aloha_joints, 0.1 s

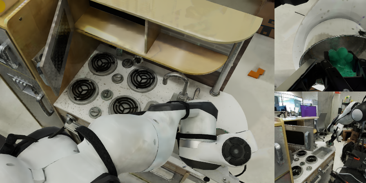R joints -19 81 -18 -59 58 150 -68, 697 -381 44, 38 2 -92, -2 100 2, 35. Camera 282 -281 950, 45 26 -86, 50 -87 0
[-0.329, 1.415, -0.306, -1.030, 1.006, 2.621, -1.187, 0.41]

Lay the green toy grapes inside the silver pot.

[-0.334, 1.422, -0.292, -1.023, 1.023, 2.654, -1.205, 0.00]
